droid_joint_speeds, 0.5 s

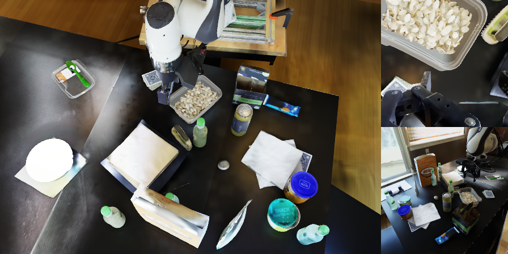R joints 2 6 -17 -148 4 153 83, 426 -116 149, -1 1 -100, 98 -19 -1, 88. Camera 970 6 1001, -44 -5 -89, -10 99 0

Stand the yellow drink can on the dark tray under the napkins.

[0.15, -0.04, 0.18, 0.05, -0.03, -0.08, 0.17, 0.00]
